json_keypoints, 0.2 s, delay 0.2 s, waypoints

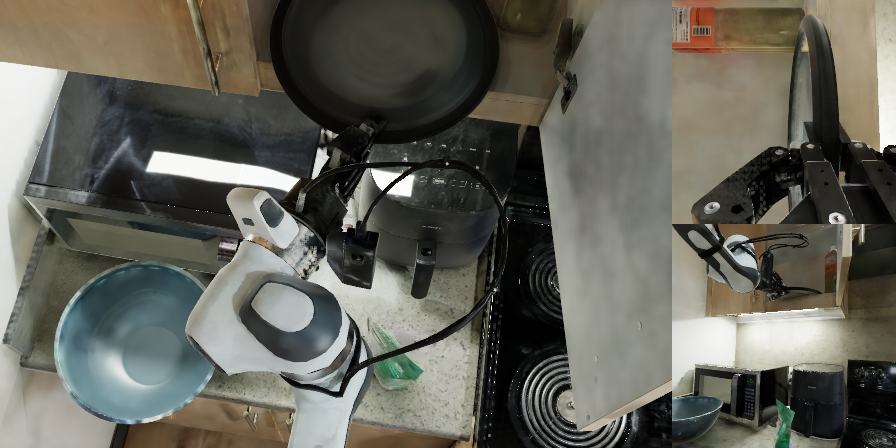R 659 -23 659, 88 -48 0, 0 0 -100, 16. Camera 162 -20 1532, 38 3 -92, 9 -100 0
{"arm": {"points": [553.8, 34.0, 659.3, 659.5, -22.9, 677.1, 659.3, -23.1, 641.1]}}

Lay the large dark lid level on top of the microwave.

{"arm": {"points": [514.0, 30.4, 710.0, 619.7, -26.6, 719.1, 619.5, -26.6, 699.0]}}
